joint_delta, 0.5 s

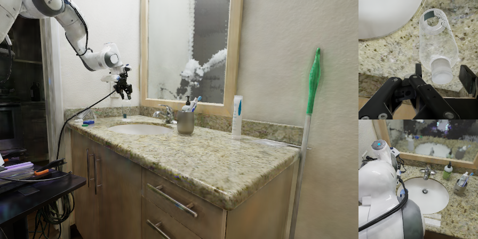R joints -8 27 9 -99 -12 147 14, 757 -8 149, 37 -5 -93, 13 99 0, 56. Camera -289 -828 204, 91 38 -14, 39 -92 3

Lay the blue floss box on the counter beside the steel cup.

R496435509443511488494501
